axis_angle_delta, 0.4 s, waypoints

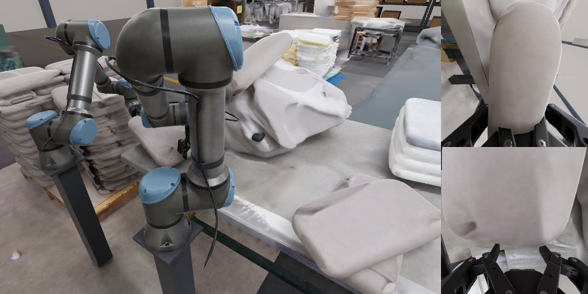R 334 -178 56, 4 13 -99, 97 -23 1, 88. L 388 203 78, -42 -91 0, 0 0 100, 50. Camera -343 -806 685, 68 49 -54, 58 -82 -1

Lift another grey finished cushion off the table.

left position: -3.6 11.5 9.0; rotation: -0.30 0.35 0.89 8.4; gripper: 1.0
